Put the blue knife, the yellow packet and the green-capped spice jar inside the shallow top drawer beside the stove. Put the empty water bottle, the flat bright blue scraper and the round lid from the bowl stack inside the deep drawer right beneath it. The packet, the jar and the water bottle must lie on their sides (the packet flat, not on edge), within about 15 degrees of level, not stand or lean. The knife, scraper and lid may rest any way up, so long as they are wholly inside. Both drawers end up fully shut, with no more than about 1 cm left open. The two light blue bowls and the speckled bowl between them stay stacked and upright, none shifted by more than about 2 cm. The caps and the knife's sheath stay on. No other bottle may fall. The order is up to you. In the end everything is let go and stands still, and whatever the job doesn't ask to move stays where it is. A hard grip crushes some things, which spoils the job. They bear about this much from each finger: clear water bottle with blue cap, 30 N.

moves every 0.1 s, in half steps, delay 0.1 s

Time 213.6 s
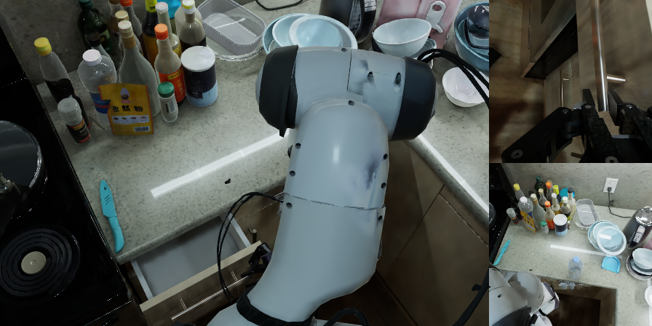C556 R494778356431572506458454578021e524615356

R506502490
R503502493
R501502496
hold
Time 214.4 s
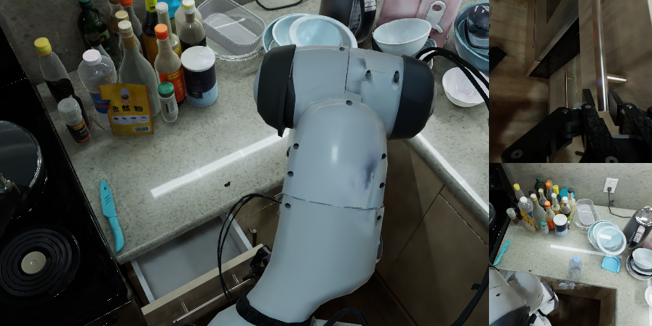C556 R495779355432573505457455578021e524615356

hold
R497502501498500499509
R497500503500500500509
R498494510499500502511
R497486518
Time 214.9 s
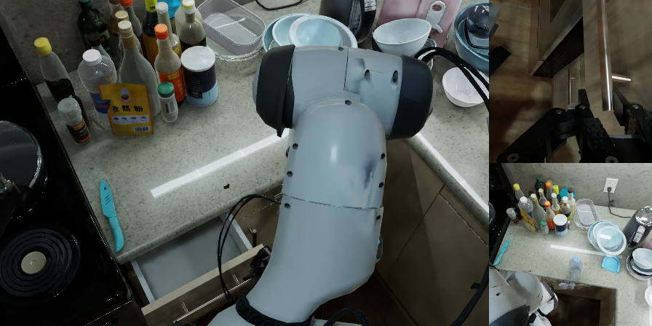C556 R496779354433574503456457578031e523615356

R504476523
R508466529
R523444535505502504500
R534426539505504504500
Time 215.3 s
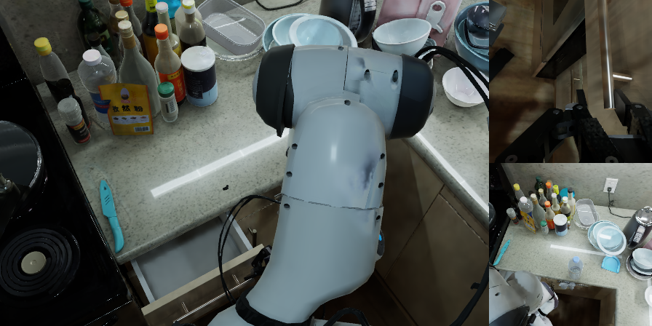C556 R497779353433574501455458579034e523614356

R520386536504506500500
R499352530504508495500
R470324529504508491500
R463354522503506493500
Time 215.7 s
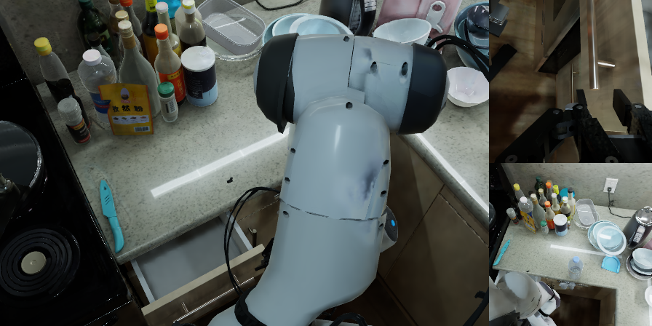C556 R503768356436577501454461580034e522604350

R451346522504506491500
R442348529502508488500
R434340539501510485500
R443370536502508490495
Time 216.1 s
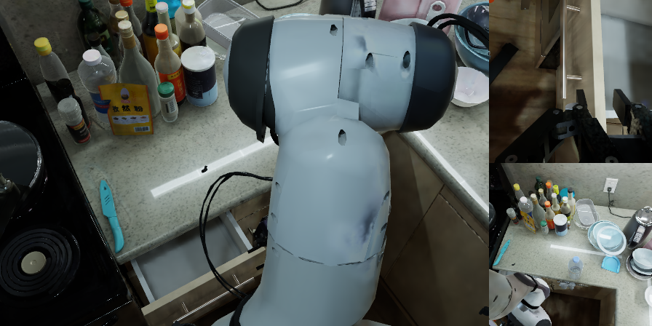C556 R498750359442582502454466582034e515586335

R434372548504510489495
R430376559504512489500
R421378577503514486500
R409378591503516486500
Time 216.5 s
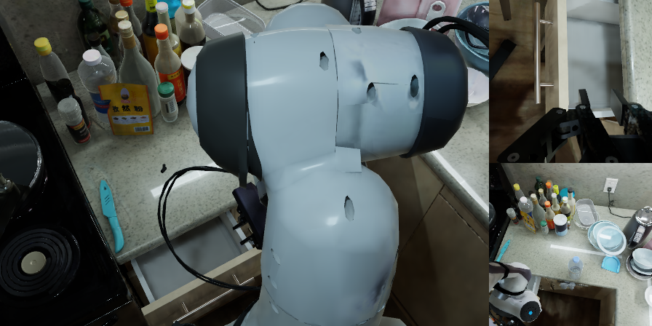C556 R490734367450586504455470584029e509574318

R403384602503516486500
R400390609503518486500
R402396614503518486500
R404402615502518488500
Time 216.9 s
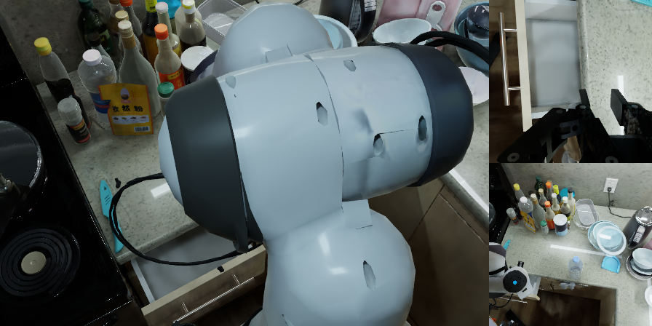C556 R477719381459591508458474587029e505570306

R404406615501518487500
R404410615501520487500
R414426606500518489500
R422442596499518491500
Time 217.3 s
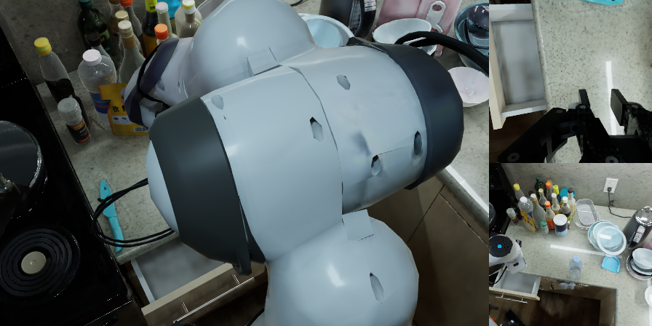C556 R464705397469594513463476590029e503569304

R430460587497516492500
R448480568495512496500
R447490570494512498500
R446494573494514498500
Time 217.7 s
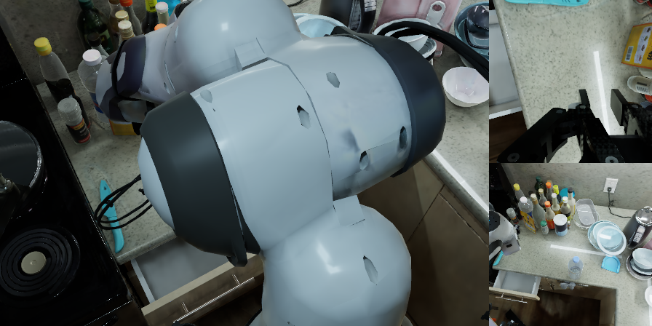C556 R455698408475595518469475592029e501570307

R440494582493516495500
R447496570493514495500
R448504572493514495500
R451510577493516495500
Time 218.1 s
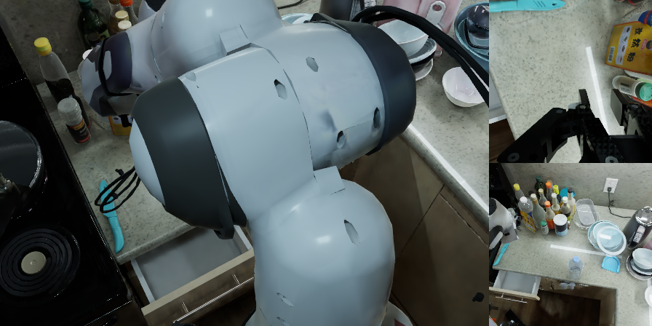C556 R448697416478595520475474593029e499573312

R447514587496518494500
R457514573496516494500
R456522575496518494500
R455530577496520494500
